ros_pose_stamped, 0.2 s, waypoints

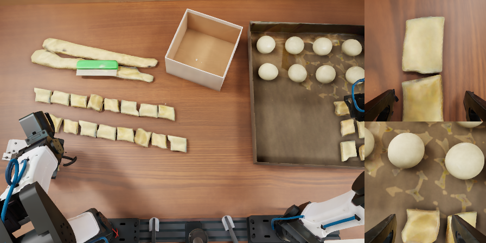R 353 -478 86, 63 8 -77, 13 -99 0, 52. L 201 429 31, 5 48 -88, 99 -12 -1, 63. Camera 38 27 919, 29 0 -96, -2 -100 -1
right_pose: {position: {x: 0.3527, y: -0.4776, z: 0.0864}, orientation: {x: -0.940, y: -0.059, z: -0.336, w: 0.023}}
right_gripper: {position: 0.0516}
left_pose: {position: {x: 0.2011, y: 0.4286, z: 0.0312}, orientation: {x: -0.725, y: -0.643, z: -0.183, w: 0.166}}
left_gripper: {position: 0.0627}

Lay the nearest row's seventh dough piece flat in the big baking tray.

right_pose: {position: {x: 0.3528, y: -0.4776, z: 0.0865}, orientation: {x: -0.940, y: -0.059, z: -0.335, w: 0.023}}
right_gripper: {position: 0.0530}
left_pose: {position: {x: 0.1892, y: 0.4214, z: 0.0090}, orientation: {x: -0.733, y: -0.639, z: -0.162, w: 0.168}}
left_gripper: {position: 0.0578}
